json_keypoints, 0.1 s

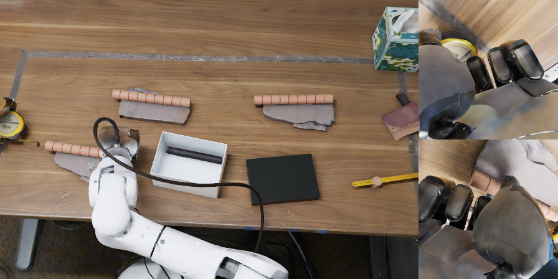R 477 211 33, 3 20 -98, -98 18 0, 22, tips -19 -150 239, -20 -180 240, -3 -143 149, 20 -139 146, 38 -145 136. L 536 483 43, 0 0 -100, 100 -5 0, 68, tips -28 124 243, -29 206 244, -4 148 149, 15 150 144, 34 154 132. Camera -6 -53 1114, 44 2 -90, 5 -100 0
{"right": {"points": [473.1, 186.9, 150.5, 498.1, 207.5, 33.0, 456.4, 215.0, 33.1], "thumb": [-19.2, -150.0, 238.6], "index": [-19.5, -179.7, 239.7], "middle": [-3.0, -143.2, 148.9], "ring": [20.3, -139.4, 146.0], "little": [37.8, -145.5, 136.5]}, "left": {"points": [536.3, 483.2, 162.5, 579.7, 481.2, 42.4, 492.0, 485.2, 42.7], "thumb": [-27.5, 124.4, 243.4], "index": [-29.0, 206.1, 243.6], "middle": [-4.4, 148.3, 149.5], "ring": [14.9, 149.7, 143.8], "little": [33.7, 153.7, 132.1]}}

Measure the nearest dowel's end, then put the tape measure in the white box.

{"right": {"points": [474.5, 187.8, 152.2, 492.4, 209.5, 34.7, 464.4, 214.7, 34.9], "thumb": [-18.4, -151.8, 237.9]}, "left": {"points": [535.1, 476.6, 161.3, 572.3, 474.8, 41.2, 497.4, 478.4, 41.4], "thumb": [-27.6, 123.9, 243.3], "index": [-28.9, 206.0, 243.6], "middle": [-4.3, 148.2, 149.5]}}
